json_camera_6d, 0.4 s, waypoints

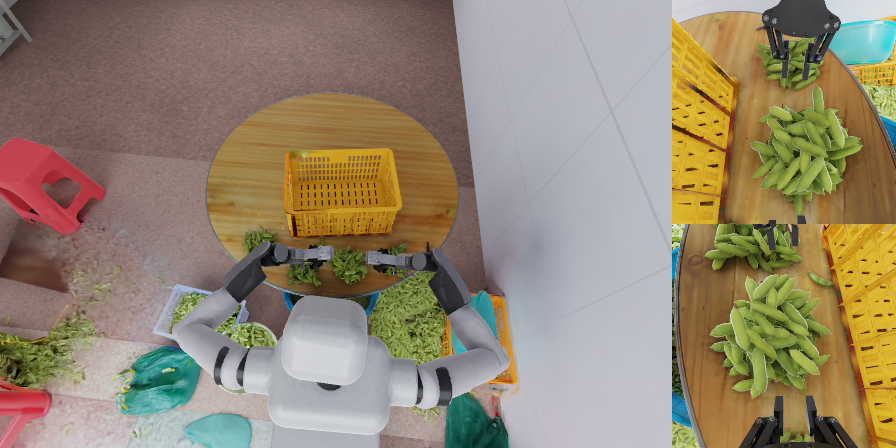R 138 138 1325, -57 7 82, 13 -98 17, 19. L -49 127 1326, 57 11 82, 4 99 -16, 19. Camera 1309, 2 -51 -86
{"right": {"position": [0.138, 0.138, 1.325], "rotation": [-0.813, -0.197, -0.548, 0.126, -0.978, 0.166], "gripper": 0.019}, "left": {"position": [-0.049, 0.127, 1.326], "rotation": [0.822, -0.126, -0.555, 0.040, 0.986, -0.164], "gripper": 0.019}}

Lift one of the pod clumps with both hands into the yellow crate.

{"right": {"position": [0.130, 0.147, 1.342], "rotation": [-0.807, -0.171, -0.565, 0.107, -0.984, 0.145], "gripper": 0.018}, "left": {"position": [-0.044, 0.141, 1.341], "rotation": [0.824, -0.142, -0.549, 0.080, 0.988, -0.135], "gripper": 0.018}}
